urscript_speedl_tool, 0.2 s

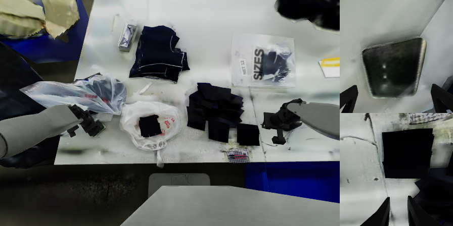R 459 790 231, 0 100 1, -99 0 11, 21. L -441 910 269, -3 100 3, -64 -4 77, 90. Base. Head 0 69. Camera 955, -1 93 36, 100 1 0

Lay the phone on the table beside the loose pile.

speedl(in_tool([0.000, 0.000, 0.000, 0.00, 0.00, 0.00]), a=5) # right
rq_move(192) # right
speedl(in_tool([-0.019, -0.014, 0.023, 0.02, -0.03, 0.02]), a=5) # left
rq_move(0) # left
set_base([0.000, 0.000, 0.00])
set_head([0.00, 0.00])
